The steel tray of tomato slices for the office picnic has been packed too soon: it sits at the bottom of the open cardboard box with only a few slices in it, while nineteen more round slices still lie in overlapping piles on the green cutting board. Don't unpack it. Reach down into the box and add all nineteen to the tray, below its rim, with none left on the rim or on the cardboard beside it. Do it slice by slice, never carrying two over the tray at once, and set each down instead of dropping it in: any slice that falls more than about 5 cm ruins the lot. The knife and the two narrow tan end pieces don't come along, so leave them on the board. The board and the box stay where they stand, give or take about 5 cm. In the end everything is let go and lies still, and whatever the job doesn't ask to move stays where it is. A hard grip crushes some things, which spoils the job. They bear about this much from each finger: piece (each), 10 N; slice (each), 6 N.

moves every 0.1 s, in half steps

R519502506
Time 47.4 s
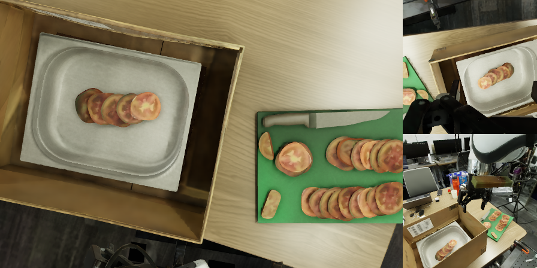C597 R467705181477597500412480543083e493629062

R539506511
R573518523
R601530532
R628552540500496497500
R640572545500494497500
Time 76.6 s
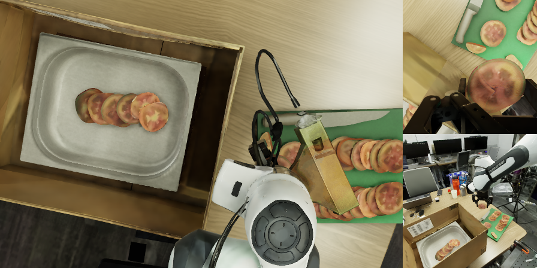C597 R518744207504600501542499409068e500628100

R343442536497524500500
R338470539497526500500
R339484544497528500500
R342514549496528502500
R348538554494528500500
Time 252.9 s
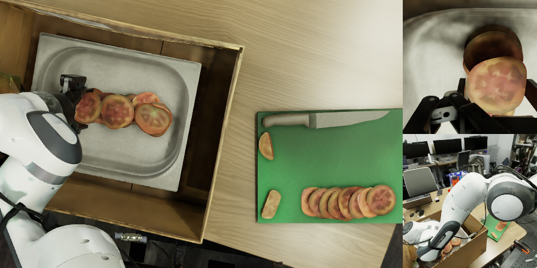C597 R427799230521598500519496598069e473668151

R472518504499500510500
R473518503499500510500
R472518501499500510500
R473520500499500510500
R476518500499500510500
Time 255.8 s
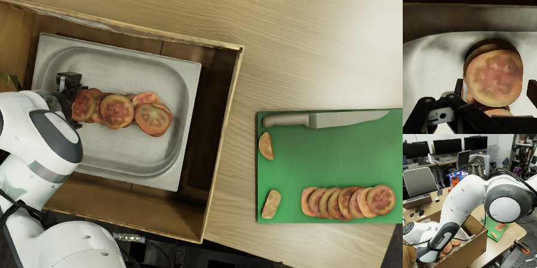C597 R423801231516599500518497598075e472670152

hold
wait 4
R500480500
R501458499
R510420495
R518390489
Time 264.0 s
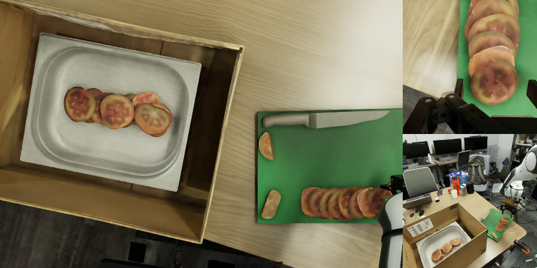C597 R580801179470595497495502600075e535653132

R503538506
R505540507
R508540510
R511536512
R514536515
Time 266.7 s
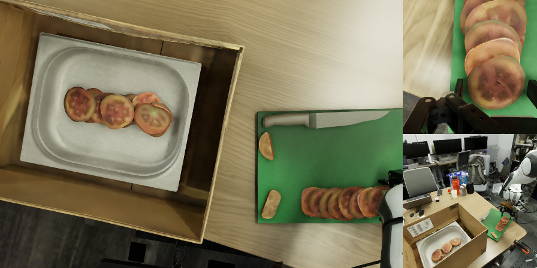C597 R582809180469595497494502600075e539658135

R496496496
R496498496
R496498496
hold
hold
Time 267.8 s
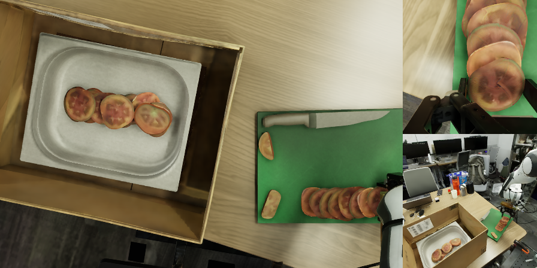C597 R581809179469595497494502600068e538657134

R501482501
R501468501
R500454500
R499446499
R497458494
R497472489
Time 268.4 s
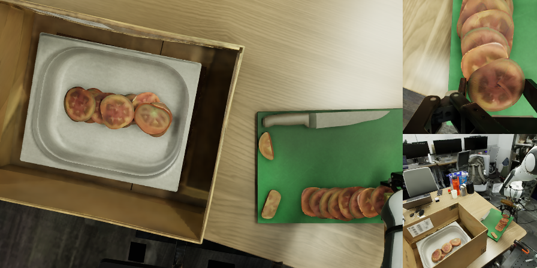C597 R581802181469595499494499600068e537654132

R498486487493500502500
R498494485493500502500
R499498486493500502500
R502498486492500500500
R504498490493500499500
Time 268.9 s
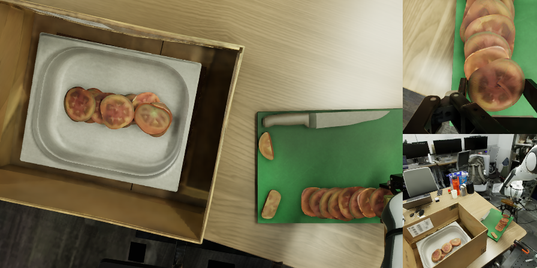C597 R580801180468595498494500600068e536653131

R505498494
R503496500
R502498504
R500498506
R500500506
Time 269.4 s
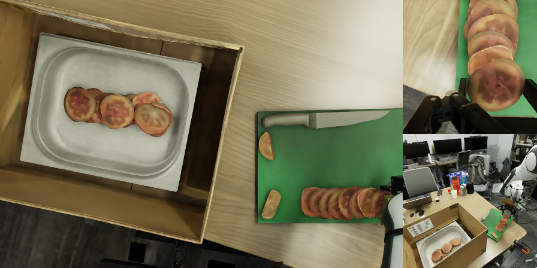C597 R581801179469595496494502600068e536653131

hold
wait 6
R500482500
R499460501
R489422503
R478390507
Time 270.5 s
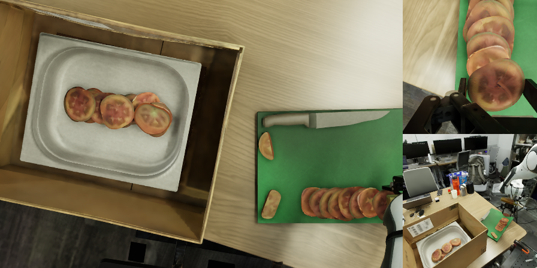C597 R581796180468595496494503600068e534650130

R453360514
R429344516503502497500
R400344518501504496500
R381350519501504493500
R365366518501504493500
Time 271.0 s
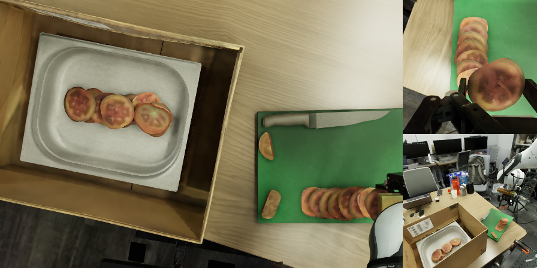C597 R569770187470595496495503600068e522638118

R357378521502504491500
R350394523501506490500
R347404526502506489500
R343416528501506487500
R340422531501506487500
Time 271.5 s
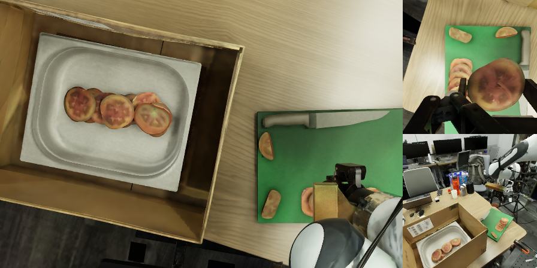C597 R542750195476597496498504600068e509629104

R339432532502508486500
R342440535502508486500
R342448535502510483500
R342454538502510483500
R341462542503510481500
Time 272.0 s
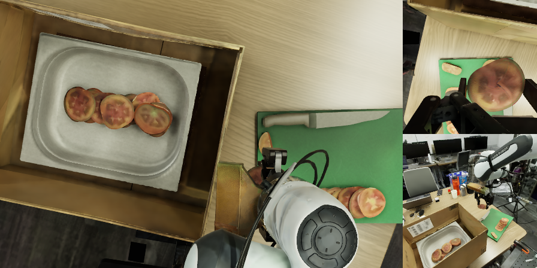C597 R512739203485599496504505600068e502627097

R341468545503510481500
R341474553503510481500
R340478561505510483500
R339486565503508484500
R335496569502508486500
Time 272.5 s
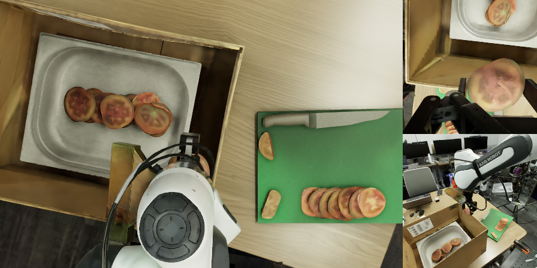C597 R482733210498600499510501599068e496628099

R335520569501508487500
R337540571499508489500
R343572569498508490500
R348596567497506492500
R357618565497506492500
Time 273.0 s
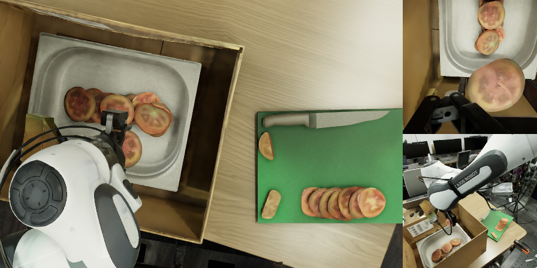C597 R455741219508600500515499599068e491633115

R362632564497506494500
R371646562500506497500
R376654560501504499500
R387662557
R395668553501502501500
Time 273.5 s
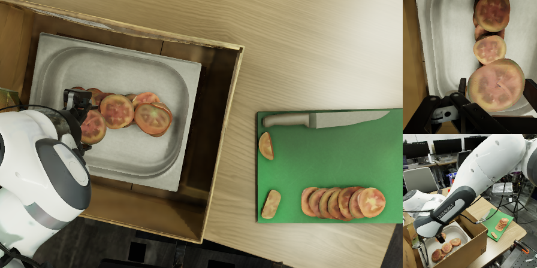C597 R436766225515599498518499598068e483646135

R412664547
R423660544503502503500
R437642537504502504500
R446624532505500507500
R457596526505500507500
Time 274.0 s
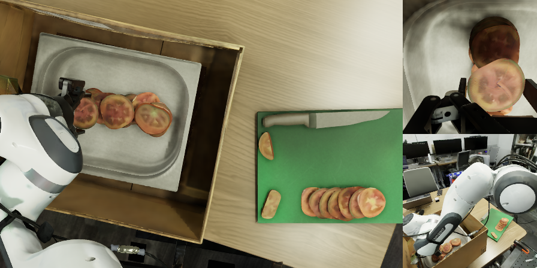C597 R427792229517599497520499598068e475662148

R466572523505498507500
R471550520505498507500
R472536516505498507500
R475524513505500507500e483518504
R475516510505500507500e483512501
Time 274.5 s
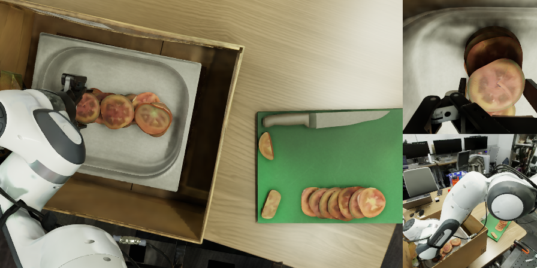C597 R426798231517599498519498598068e473668151

R475514507502500507500
R473512503500500508500
R475512501500500508500
R475514501499500510500
R479514500500500508500
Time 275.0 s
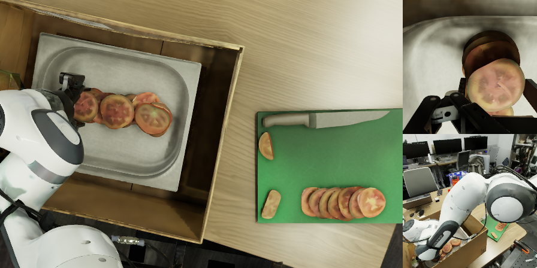C597 R425799231516599499520498598068e472668151

R484510499499498507500
R492506500
hold
hold
hold
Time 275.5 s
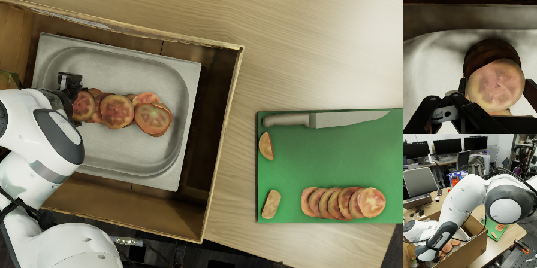C597 R423800231513599499519498598068e472669151

hold
hold
hold
R501498499500500500508
R501498499500500500508
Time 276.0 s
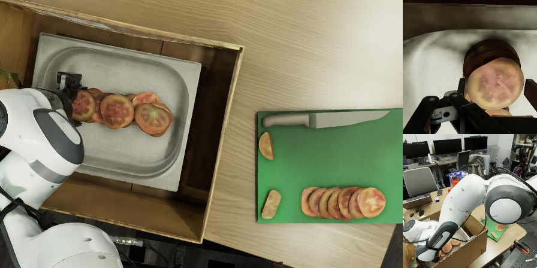C597 R423800231513599499519498598073e472669151

R501498499500500500506
hold
hold
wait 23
R503480500
R504458498
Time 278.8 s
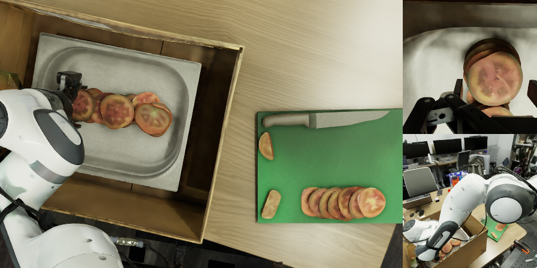C597 R423799231513599499519498598076e472668150

R512422495
R521394492
R539364481
R552344472
R569336463496502502500
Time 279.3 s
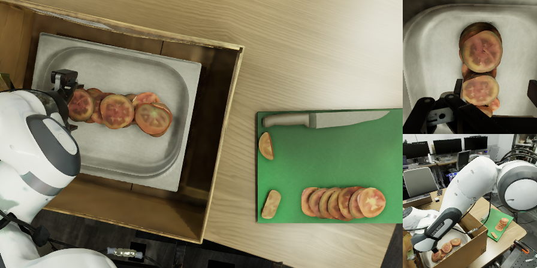C597 R427779232512599502518496598076e477657144

R580336453494500503500
R594344447495500506495
R602352444495500506495
R612364439493500507500
R617372436495500509500
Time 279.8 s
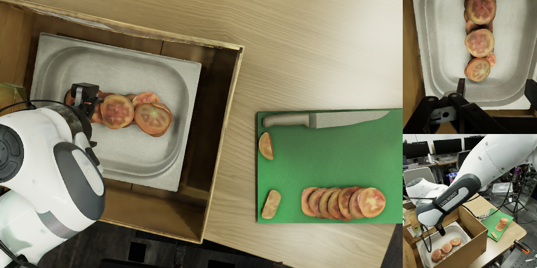C597 R444751227508600501518497598070e488639127

R625388433496498510500
R632398431496498510500
R644426428496498513500
R651446429497498516500
R656472428497498516500
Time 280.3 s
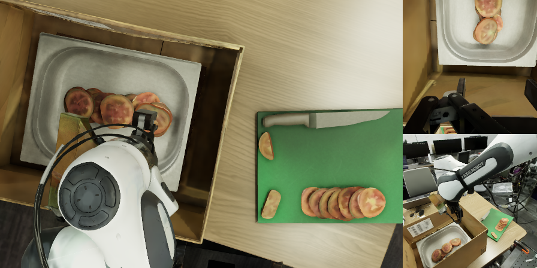C597 R471736217502600500517500598070e495630107

R657490431498498517500
R652504436500498518500
R648510440502496521500
R646516446505496521500
R646520451505498521500
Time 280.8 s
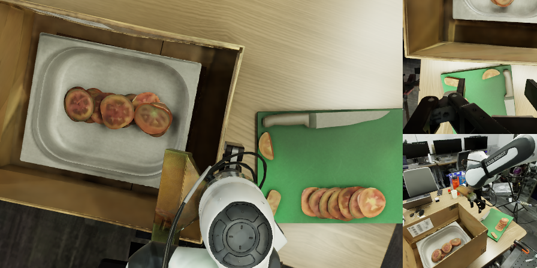C597 R502739203492600497516504599070e499627095

R644528454505498521500
R642532459505498518500
R642542462505498518500
R641548466505498515500
R640560470505498515500
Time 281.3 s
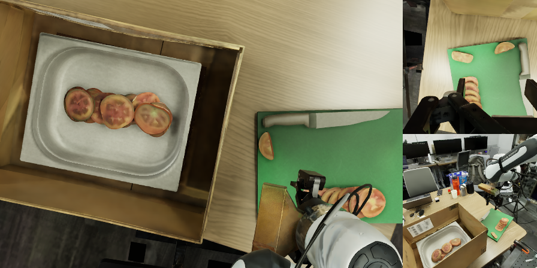C597 R531746191481598498514504599070e504627093

R642572474504498514500
R641586479502498513500
R642596483501498511500
R640608489500498508500
R637616494500498508500
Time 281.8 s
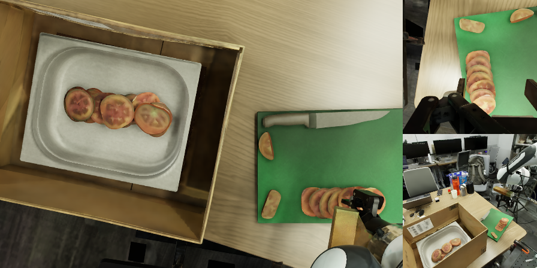C597 R554761181474596500513504599070e512630103

R629630501500498506500
R623642504
R605646509500498503500
R588646512
R569632519
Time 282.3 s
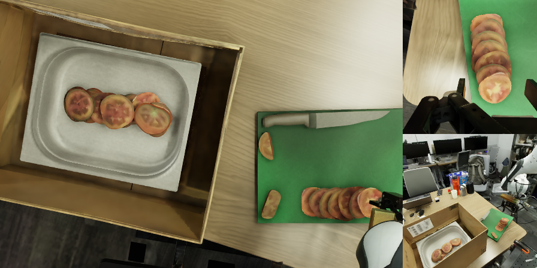C597 R570785175470596500513504599070e524639120

R552618526
R538594532
R529574534
R524546533
R523526531
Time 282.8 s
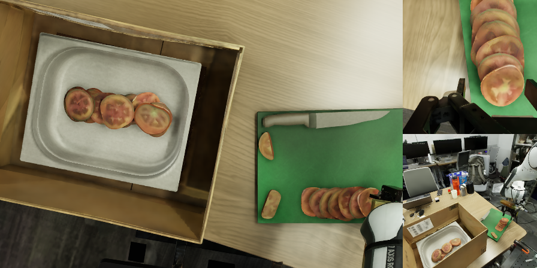C597 R573799175470595499512505599070e530647129

R521514530
R520508529
R518508527
R515510522
R512510514
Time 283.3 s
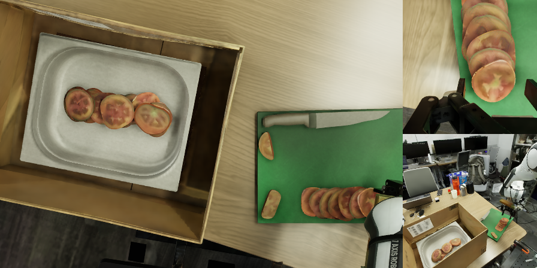C597 R576800178471596500512504599070e531649130

R506510505
R501504501
hold
R496496499
R496494499
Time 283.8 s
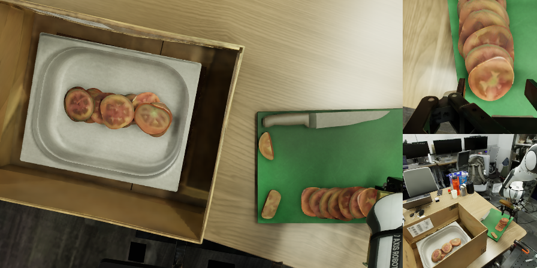C597 R576801179471596500512504599070e532650132

R496494499
R497494497
R497494497
R497494497
R497494497
R497494497
R497494497
R497494497
R497496497
R496496496
R496498496
R496498496
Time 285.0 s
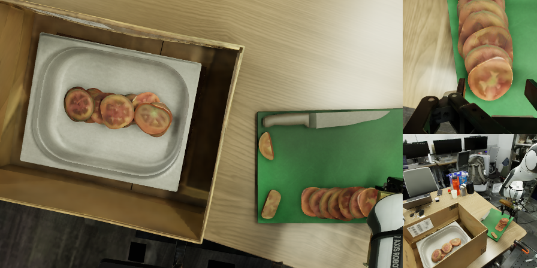C597 R576800179471596500512504599070e532650131

R497500497
hold
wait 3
R500506500499500501500
R500512500499500504500
R500518500499498507500
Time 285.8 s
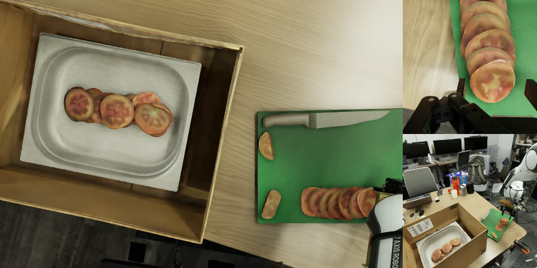C597 R575800178470595500512504599070e532650131

R501524501500498508500
R504528504500498508500
R507534507500500506500
R510538509
R510540509
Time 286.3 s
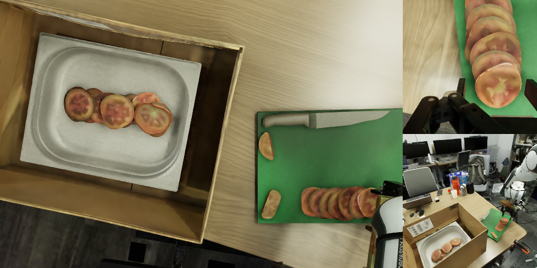C597 R574802177466594500512505599070e533651131

R511542512
R513542512
R513542512
R515536513
R516530512
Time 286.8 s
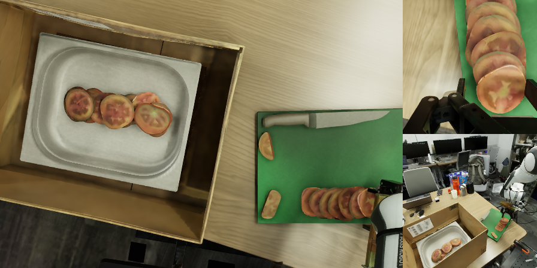C597 R574805176465594499512505599070e535653133

R518526513
R518524513
R516522515
R515524513
R515522511
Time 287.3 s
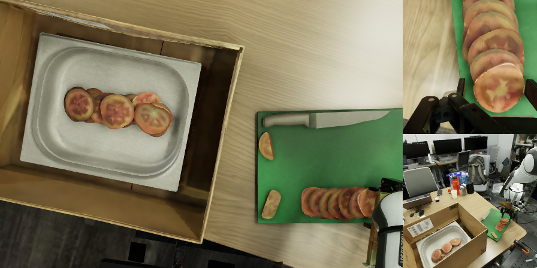C597 R574806177465594499512505599070e535654133

R512518508
R507512504
R503504503
hold
R500494500
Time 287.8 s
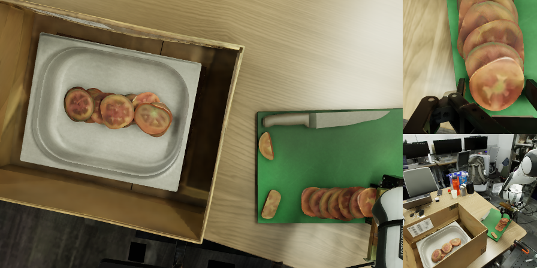C597 R576809178466594499511505599070e536656135

R499494499
R499494499
R497494497
R497494497
R497494497
R497494497
R497494497
R497494497
R497494497
R496496496
R497498494
R497500494
hold
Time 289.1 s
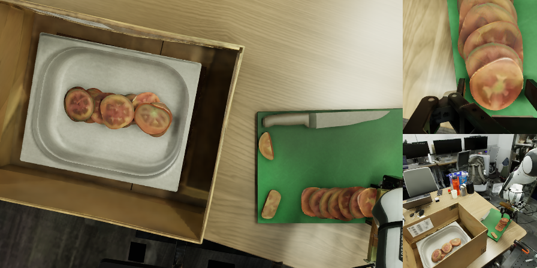C597 R576808178466594500512505599070e536656134

hold
hold
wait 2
R501500501500498500493
R501500501500498500493
R501498501500498500494
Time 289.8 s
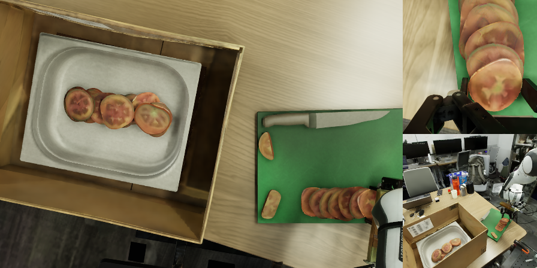C597 R576808178466594500511505599064e536655134

hold
R501482501
R500466503
R500454503
R499446499
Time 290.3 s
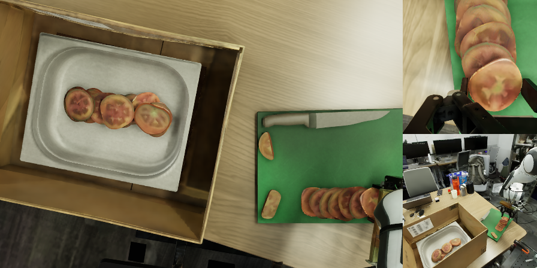C597 R577805180467594501511502599064e535654133

R494458492
R492472488493500502500
R492486485492502503500
R492494482492502503500
R493498483492502503500
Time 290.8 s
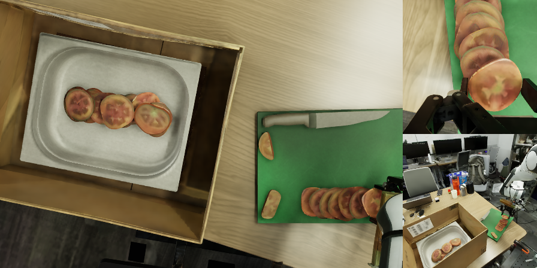C597 R576801180466594502511501599064e534651131

R495498485490502502500
R497496489493502502500
R498496496
R499496501
hold
